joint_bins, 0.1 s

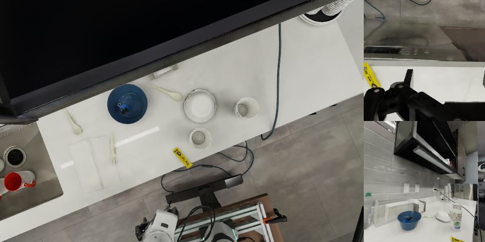R joints 17 -47 17 -159 16 120 14, 277 201 194, 10 10 -99, -16 98 8, 88. Camera 547 25 1013, 4 -1 -100, -28 -96 0

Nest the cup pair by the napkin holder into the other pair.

125 130 123 128 124 128 120 140
